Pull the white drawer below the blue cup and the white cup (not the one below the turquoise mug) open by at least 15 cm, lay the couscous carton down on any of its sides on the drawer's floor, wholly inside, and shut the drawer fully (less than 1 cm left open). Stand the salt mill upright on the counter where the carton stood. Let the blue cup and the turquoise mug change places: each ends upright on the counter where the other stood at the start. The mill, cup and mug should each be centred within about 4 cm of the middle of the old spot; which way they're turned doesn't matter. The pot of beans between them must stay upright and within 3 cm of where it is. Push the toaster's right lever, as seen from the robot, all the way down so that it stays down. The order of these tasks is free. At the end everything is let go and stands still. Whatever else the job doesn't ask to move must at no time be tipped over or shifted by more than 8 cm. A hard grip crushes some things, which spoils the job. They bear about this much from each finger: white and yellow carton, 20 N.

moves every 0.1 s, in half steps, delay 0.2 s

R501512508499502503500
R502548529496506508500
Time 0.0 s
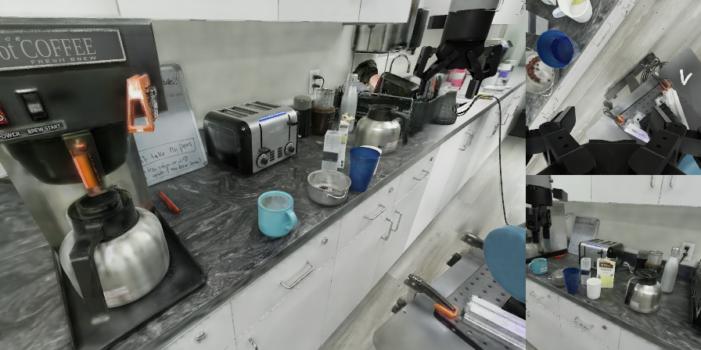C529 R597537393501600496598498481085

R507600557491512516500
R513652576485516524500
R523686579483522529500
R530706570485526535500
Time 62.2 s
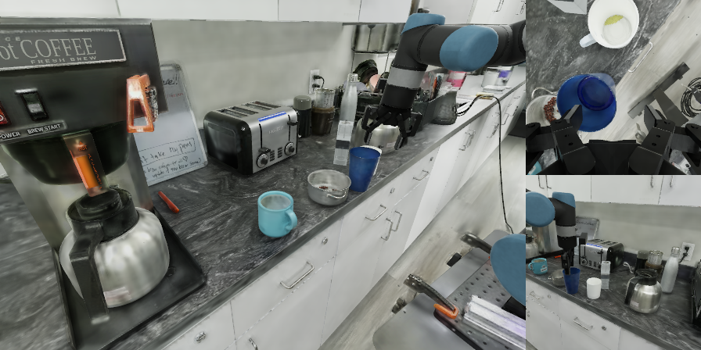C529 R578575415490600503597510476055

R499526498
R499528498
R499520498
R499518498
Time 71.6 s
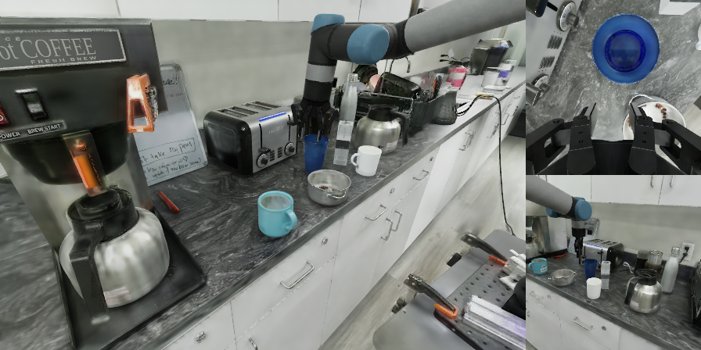C529 R524573423493600501594507468038

R379536322497518492500
R398534328499518492500
R422530347500514494500
R444526380500510494500
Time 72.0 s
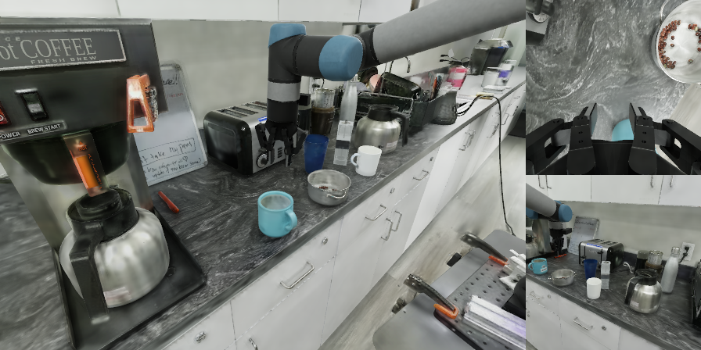C529 R502578392497600500590502457038

R467518423501506497500
R486512465
R497508491
R499504498
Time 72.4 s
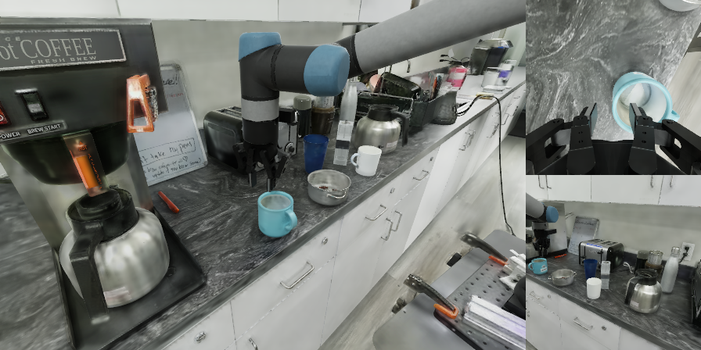C529 R494581376499600501588501452038

R499504498
R500504500
R500504500
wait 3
R500514500
R500526500
R500528500
R500530500
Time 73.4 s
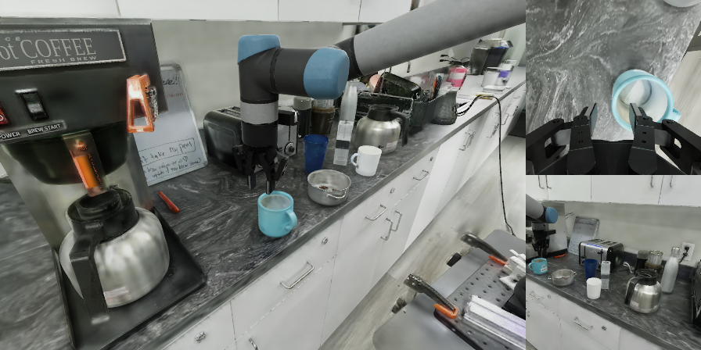C529 R494583376500600500588501452038

R502530499
R502532499
R502530499
R502534499
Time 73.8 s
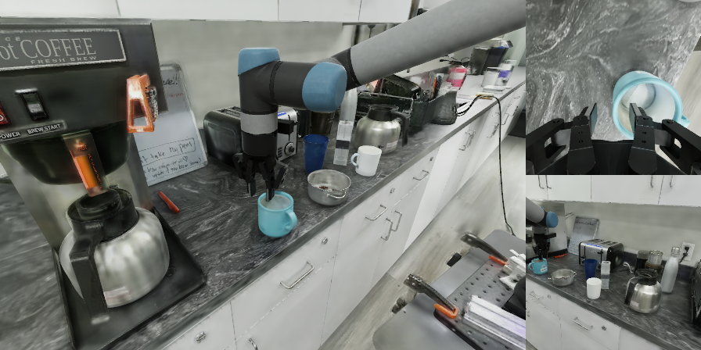C529 R494588376499600501588501452038

R502530499
R502520499499500498462
R502508499499500498462
R504504499499500498463
